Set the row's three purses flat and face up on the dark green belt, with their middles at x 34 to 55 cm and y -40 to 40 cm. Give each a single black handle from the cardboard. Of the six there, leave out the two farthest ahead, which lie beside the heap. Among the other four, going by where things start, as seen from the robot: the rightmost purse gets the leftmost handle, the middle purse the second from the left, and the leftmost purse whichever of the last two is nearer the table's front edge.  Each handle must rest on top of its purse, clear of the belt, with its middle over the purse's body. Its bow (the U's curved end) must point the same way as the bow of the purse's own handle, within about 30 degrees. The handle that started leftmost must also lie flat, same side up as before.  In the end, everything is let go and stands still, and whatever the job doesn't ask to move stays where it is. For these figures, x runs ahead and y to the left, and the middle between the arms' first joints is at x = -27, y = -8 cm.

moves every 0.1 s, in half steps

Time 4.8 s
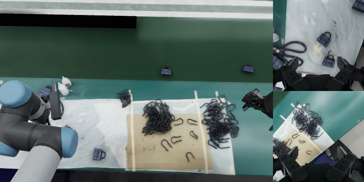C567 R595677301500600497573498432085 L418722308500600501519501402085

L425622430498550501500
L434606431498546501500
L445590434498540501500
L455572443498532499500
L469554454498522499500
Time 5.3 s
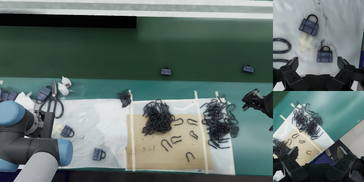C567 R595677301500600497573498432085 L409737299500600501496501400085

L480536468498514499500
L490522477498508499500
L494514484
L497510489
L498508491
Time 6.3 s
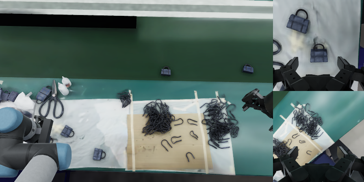C567 R595677301500600497573498432085 L407741295500600500491500400085

hold
hold
hold
L499510498500500500475
L497520495502498501475
L499528496502498501475
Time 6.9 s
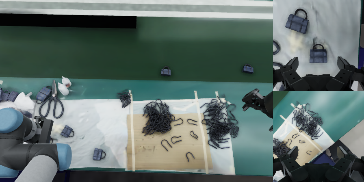C567 R595677301500600497573498432085 L407742295500600500491500400081

L499532498
L499528498500500500482
L498524499
L498518499
L498514499
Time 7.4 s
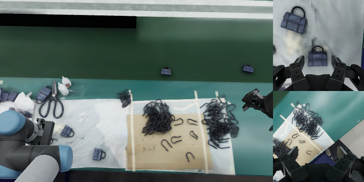C567 R595677301500600497573498432085 L407746295500600500491500400060

L500508500500500500460
L500504500500500500460
L499502502500500500460
hold
L499502502500500500460
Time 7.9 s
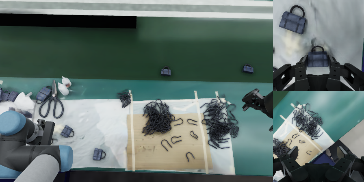C567 R595677301500600497573498432085 L407746295500600500491500400042

L499500502502500501460
L499500502502500501460
L499500502502500501460
hold
hold
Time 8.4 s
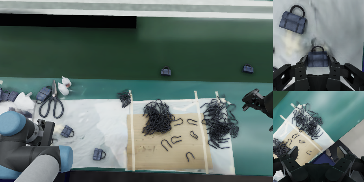C567 R595677301500600497573498432085 L407747295500600501491501400042

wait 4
L499498502
hold
L499476502
L499454502
L499426502
L499402504
L499400504
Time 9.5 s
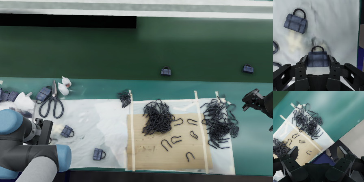C567 R595677300500600497573498432085 L407740294500600500491500400042

L499402504
L499422504
L499438504
L499458504
L499472504
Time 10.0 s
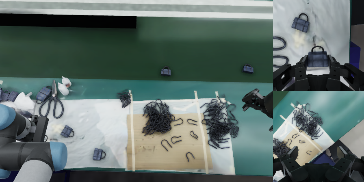C567 R595677300500600497573498432085 L407730294500600500491500400042

L499482504
L499488504
L499492504
L499496504
hold
